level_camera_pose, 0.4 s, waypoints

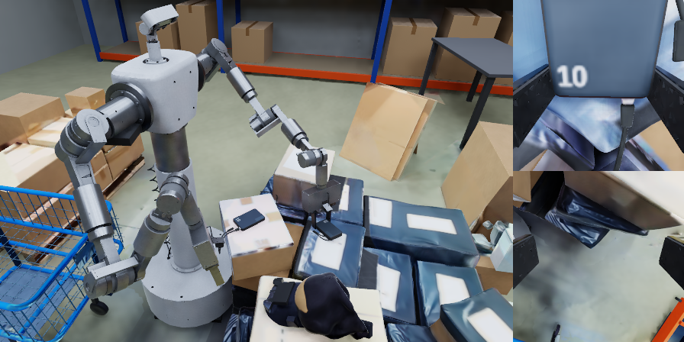R -122 808 663, 25 97 -7, 30 -14 -94, 94. L 277 992 1061, 8 99 -14, -87 0 -49, 67. Camera 1167, 0 56 83, 100 0 0
R470702416525597493530486406094 L569748515508599486413500451067

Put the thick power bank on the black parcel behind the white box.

L569748515508599485413500451086
